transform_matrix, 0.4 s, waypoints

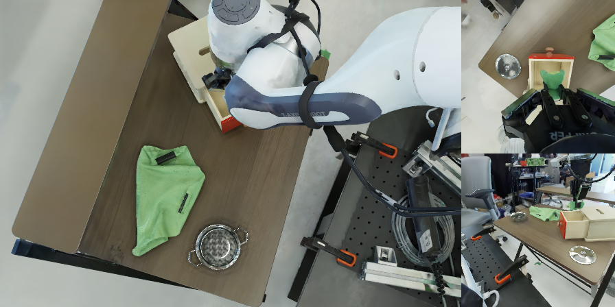R 662 -70 152, 2 -3 -100, 55 83 -1, 26. Camera 499 255 1102, 10 -19 -98, -89 -46 0
matrix: -0.833 0.554 0.017 0.662 0.553 0.833 -0.029 -0.070 -0.030 -0.015 -0.999 0.152; gripper: 0.026

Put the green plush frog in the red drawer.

matrix: -0.825 0.565 0.001 0.664 0.565 0.825 -0.001 -0.066 -0.001 0.000 -1.000 0.147; gripper: 0.000
